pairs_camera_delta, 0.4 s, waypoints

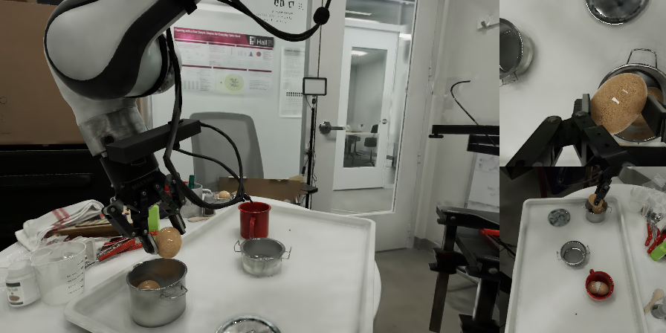R -138 121 460, 36 91 19, -54 37 -76, 54. Camera 331, 1 -98 -18

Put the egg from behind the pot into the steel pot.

position x=-4 y=+7 z=-5 rotation rx=+1.2 ry=-0.7 rz=-0.8 grip=-40
